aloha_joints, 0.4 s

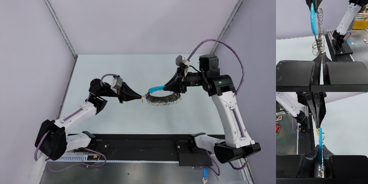R joints 13 67 86 -57 -67 -26, 191 -106 390, 10 96 -26, 98 -14 -17, 7. L joints -30 68 39 45 66 -15, 183 20 321, -12 -99 12, -99 12 -1, 2. Camera -184 8 967, 52 2 -86, 1 -100 -1
[-0.517, 1.184, 0.688, 0.786, 1.159, -0.261, 0.02, 0.219, 1.174, 1.503, -0.996, -1.167, -0.445, 0.08]

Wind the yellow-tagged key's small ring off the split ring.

[-0.519, 1.186, 0.680, 0.756, 1.155, -0.260, 0.00, 0.215, 1.165, 1.494, -0.957, -1.162, -0.428, 0.00]
